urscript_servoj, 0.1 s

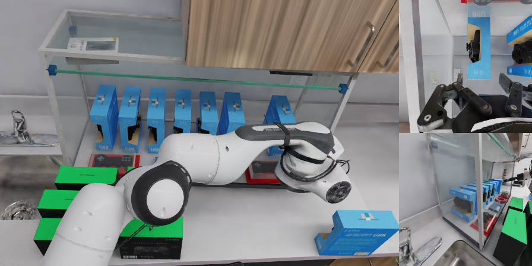R joints -25 59 -58 -74 123 105 -103, 581 -662 202, 93 -6 -35, 6 100 0, 74. Camera -122 -204 923, 69 -14 -71, -10 -99 10
servoj([-0.4395, 1.0252, -1.0173, -1.2829, 2.1504, 1.8296, -1.7991])
rq_move(24)

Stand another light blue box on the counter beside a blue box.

servoj([-0.4458, 1.0426, -1.0114, -1.2540, 2.1614, 1.8427, -1.7911])
rq_move(25)
